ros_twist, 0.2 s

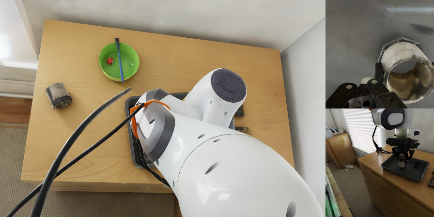R 497 -210 65, 0 0 -100, -20 98 0, 53. Camera 287 4 850, 32 -20 -93, 4 -97 23

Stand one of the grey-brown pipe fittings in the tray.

twist: {linear: {x: -0.003, y: -0.006, z: -0.026}, angular: {x: 0.00, y: 0.00, z: 0.00}}
gripper: {position: 0.013}
